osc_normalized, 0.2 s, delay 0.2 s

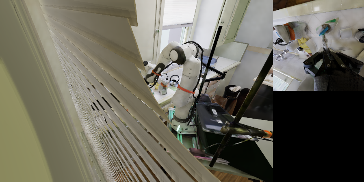R 367 -390 174, -1 -42 -91, 69 66 -31, 11. Camera 178 866 938, 20 -81 -56, -97 -24 0

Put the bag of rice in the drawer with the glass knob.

[0.000, 0.000, 0.000, 0.000, 0.000, 0.000, 0.99]
